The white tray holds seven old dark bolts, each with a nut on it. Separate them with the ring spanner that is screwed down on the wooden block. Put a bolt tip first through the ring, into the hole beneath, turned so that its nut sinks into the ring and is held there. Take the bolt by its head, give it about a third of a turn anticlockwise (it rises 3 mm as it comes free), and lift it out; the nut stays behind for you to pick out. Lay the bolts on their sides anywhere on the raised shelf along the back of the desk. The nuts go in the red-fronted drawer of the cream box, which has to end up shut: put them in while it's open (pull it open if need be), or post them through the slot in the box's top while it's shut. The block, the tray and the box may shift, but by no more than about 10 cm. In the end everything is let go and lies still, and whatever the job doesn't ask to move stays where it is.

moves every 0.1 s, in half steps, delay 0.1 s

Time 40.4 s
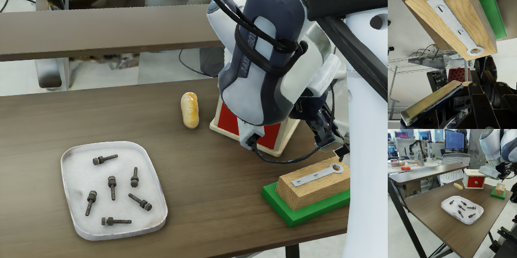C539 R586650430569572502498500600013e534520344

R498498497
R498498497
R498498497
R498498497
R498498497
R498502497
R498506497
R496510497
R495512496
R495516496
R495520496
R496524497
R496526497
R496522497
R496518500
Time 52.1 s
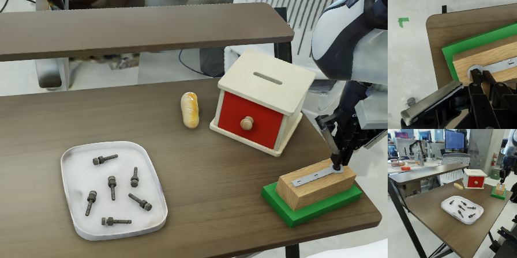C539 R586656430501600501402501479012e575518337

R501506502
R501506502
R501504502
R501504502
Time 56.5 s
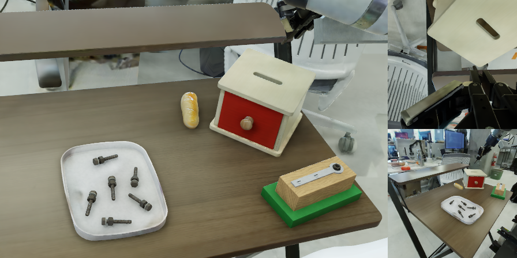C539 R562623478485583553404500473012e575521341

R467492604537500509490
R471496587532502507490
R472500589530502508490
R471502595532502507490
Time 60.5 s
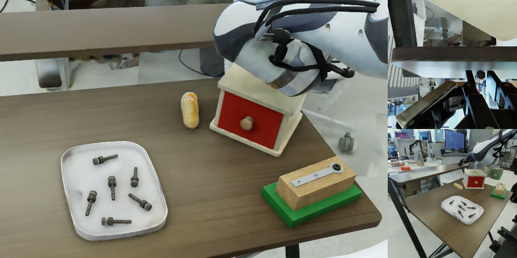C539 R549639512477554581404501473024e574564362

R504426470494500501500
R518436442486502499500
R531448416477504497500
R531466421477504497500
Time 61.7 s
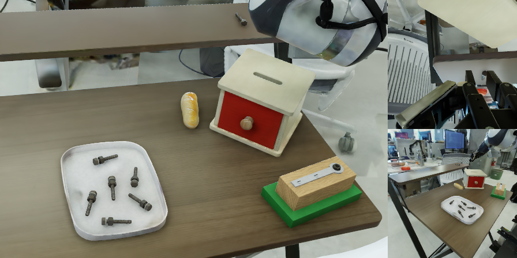C539 R562629489486574566402500479024e573531349

R526494384465508495500
R522496389465508495500
R519498391465508495500
R516500394468508495500
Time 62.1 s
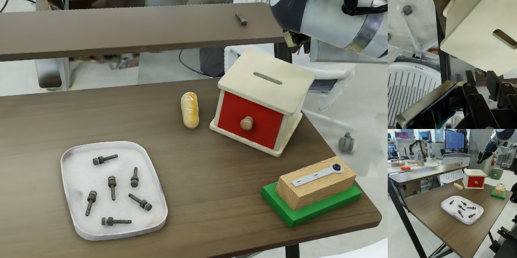C539 R570631475492585552401500484024e571521343

R515502397468506495500
R515506400466506496500
R515508400466506496500
R515512404469506497500
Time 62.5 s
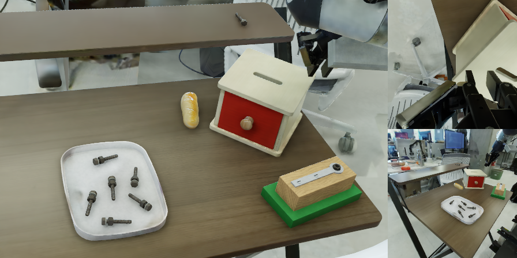C539 R576634461496593536401500489024e568516338

R513516405469504497500
R512520408470504496500
R513526412470504496500
R512532415473504497500
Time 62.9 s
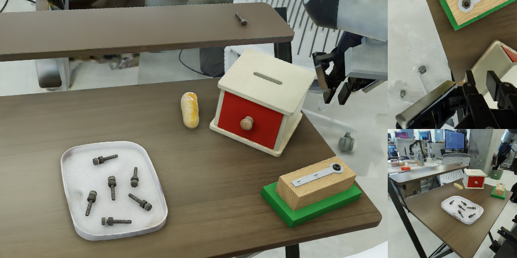C539 R582638447498598520400499494024e568513335

R505528431477502497500
R502534442480500497500
R497536454483498498500
R492536465486498499500
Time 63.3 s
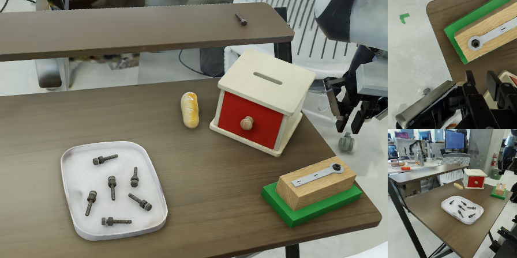C539 R587645435500600507400500498024e568513335

R486538480488498500500
R483538494491496500500
R479536503493496499500
R480530509496496500500
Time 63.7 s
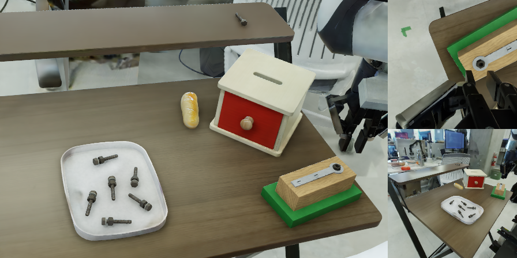C539 R588649430500600502400500500024e569514336

R480522514
R480518518
R481516520
R482518521502494499500
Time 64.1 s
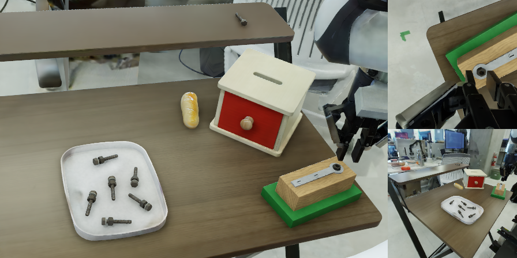C539 R588653429499600499400499500024e569516338

R482520521502494499500
R482516521502494499500
R482512524502494499500
R482508524503494498500
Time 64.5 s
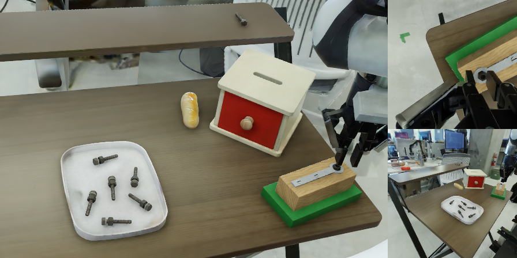C539 R588655429499600498400499500024e569517339

R482504524503494498500
R482502524503494498500
R482502524504494500500
R482504521
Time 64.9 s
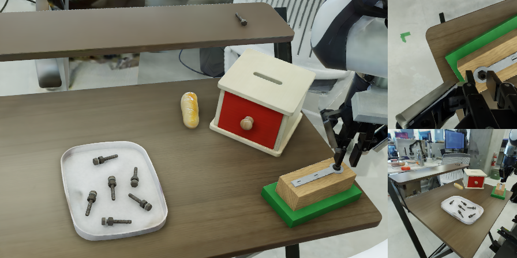C539 R588655429500600498400500499024e569517339

R488504516
R493504508
R497502504
hold
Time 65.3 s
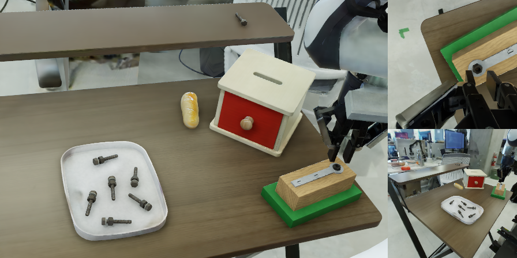C539 R586656432500600500400500497024e569518340

hold
hold
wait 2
R503502496
R503506496
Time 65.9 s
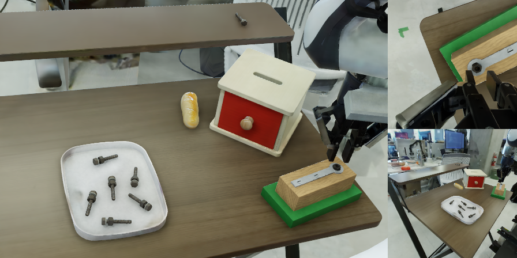C539 R586656432500600500400500497024e569518341

R501508497
R499512498
R499514498
R499516498
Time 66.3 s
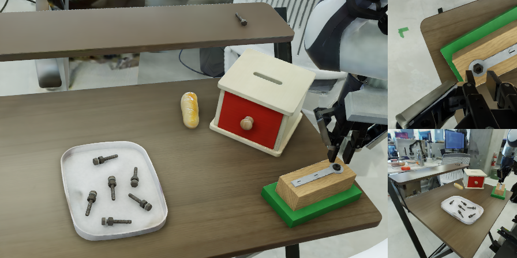C539 R586657432500600500400500497024e569518341

R499516498
R501516497
R502510499
R502506499
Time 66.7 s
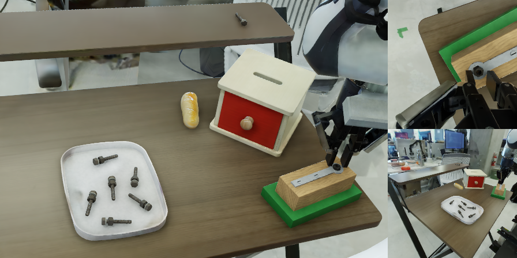C539 R586659432500600500400500497024e569519342

R502504499
hold
hold
hold
hold
R503502501
hold
R503502501
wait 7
R500502500500502500476
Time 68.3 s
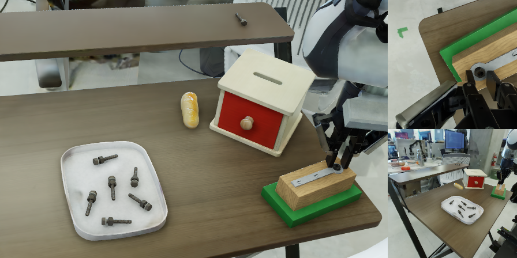C539 R586659432500600500400500497024e570520342

R500502500500502500476
R499502498500502500480
R501502497500502500489
R501502497500502500489
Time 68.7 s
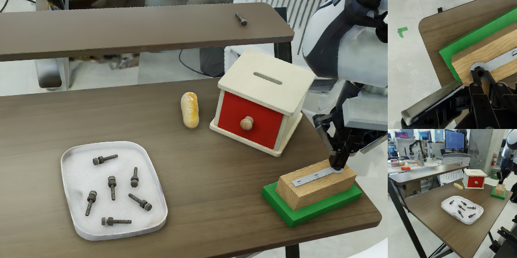C539 R586659432500600500400500498011e570520342

R501502497500502500489
R501488497
R501474497
R496448505507504501490
R492422511513508499490
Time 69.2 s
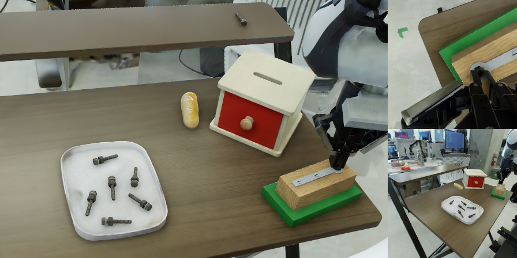C539 R586659432500600500400500498011e569519341

R477400532530514499490
R462386551543518499490
R443396550546522500490
R432414546546522500490
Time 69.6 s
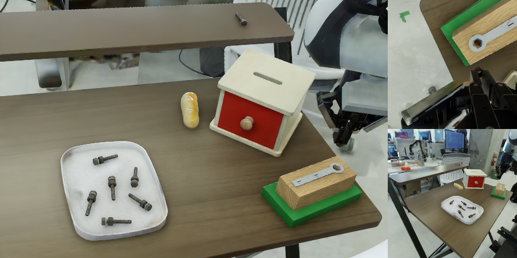C539 R586649440502599516400502505011e567516339

R444440523532516500490
R450452521531516498490
R458454528532518496490
R460454534534518495490
